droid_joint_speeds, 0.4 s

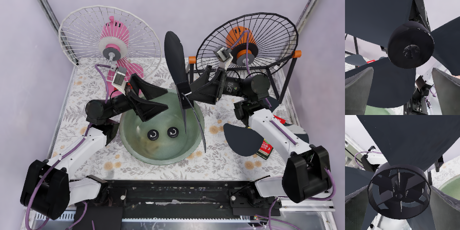R joints 21 79 57 53 -65 72, 240 -33 407, 1 97 23, 75 14 -65, 83. L joints -22 69 40 64 50 -55, 233 49 384, 20 -91 36, -92 -4 40, 87. Camera -171 11 966, 51 1 -86, 1 -100 -1

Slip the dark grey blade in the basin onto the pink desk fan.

[0.00, 0.00, 0.00, 0.00, 0.00, 0.00, 0.51, 0.00, -0.01, 0.00, -0.02, -0.01, 0.01, 0.00]
